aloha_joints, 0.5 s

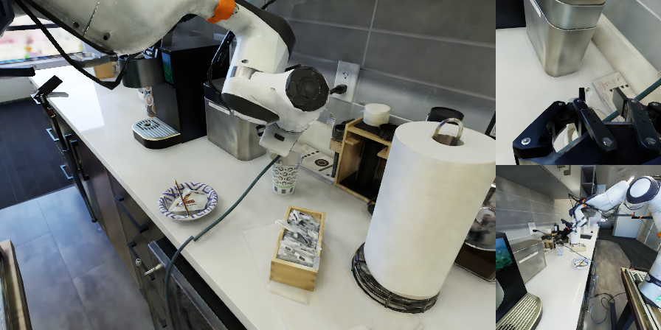R joints -27 32 13 -92 60 128 55, 763 -65 179, 49 64 -59, 87 -44 24, 44. Camera 254 -579 520, 52 67 -53, 79 -61 1
[-0.478, 0.553, 0.235, -1.608, 1.040, 2.241, 0.955, 0.50]

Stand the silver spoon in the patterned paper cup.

[-0.516, 0.435, 0.222, -1.644, 0.997, 2.143, 1.029, 0.50]
